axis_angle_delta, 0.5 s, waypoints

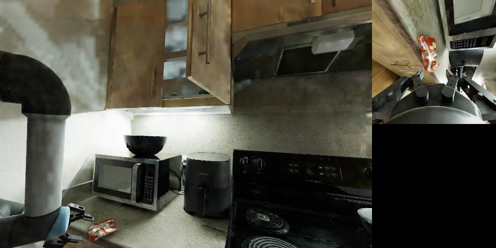R 316 256 58, 74 -51 -44, 32 -31 89, 63. Camera -92 -301 420, 93 37 7, 37 -93 4

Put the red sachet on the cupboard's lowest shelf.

position: -0.2 0.0 -3.6; rotation: -0.93 -0.24 0.28 5.9; gripper: 6.3
